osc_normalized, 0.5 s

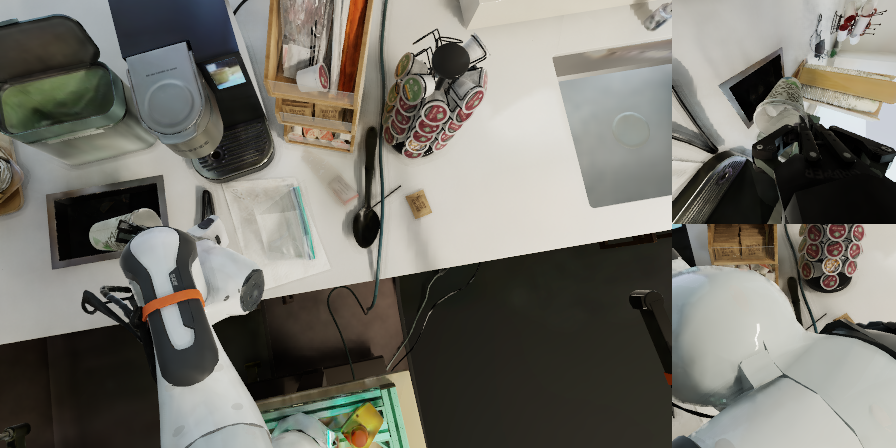R 544 218 202, 50 73 -46, 11 47 87, 8. Camera 355 -159 1028, 13 -3 -99, -20 -98 0

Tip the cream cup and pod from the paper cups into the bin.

[0.250, 0.611, -0.017, 0.360, -0.074, -0.004, 0.82]
